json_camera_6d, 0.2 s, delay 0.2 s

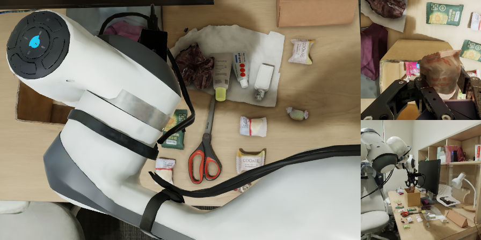R -107 -37 703, 9 10 99, -3 99 -10, 45. Camera 868, -15 -17 -97
{"arm": {"position": [-0.107, -0.037, 0.703], "rotation": [0.995, 0.020, -0.093, -0.030, 0.994, -0.102], "gripper": 0.045}}

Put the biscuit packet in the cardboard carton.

{"arm": {"position": [-0.163, -0.053, 0.726], "rotation": [0.995, 0.028, -0.095, -0.037, 0.995, -0.092], "gripper": 0.045}}
